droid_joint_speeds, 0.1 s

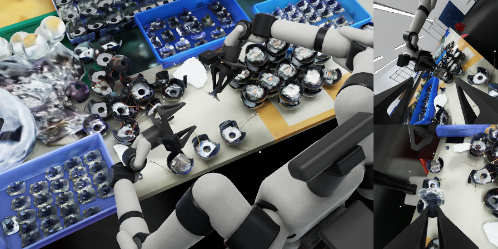R joints -49 51 -48 -90 21 17 -84, 442 -141 200, -30 60 -74, 95 12 -29, 15. L joints -13 33 -29 -84 5 -69 -49, 402 5 227, -6 -99 9, -59 -3 -81, 77. Camera -141 409 1282, 42 -31 -85, -59 -80 0

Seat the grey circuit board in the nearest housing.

[0.14, 0.28, 0.05, -0.23, 0.69, 0.24, 0.21, 1.00, 0.12, -0.38, 0.26, -0.02, -0.60, -0.16, 0.07, 0.13]
